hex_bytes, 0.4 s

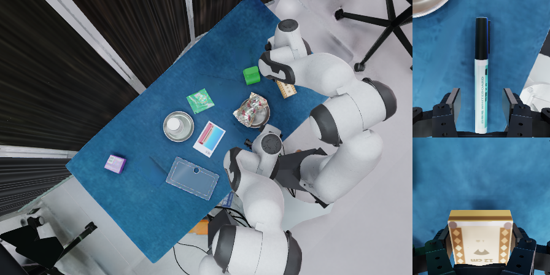R 323 1445 415, 13 95 -28, 91 -1 41, 53. L 212 1439 91, 0 100 0, 89 0 -46, 42. Camera 1496, 0 99 10, 100 0 0

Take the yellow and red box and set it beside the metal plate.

8688218CE800800800DA78108078D8800800800823
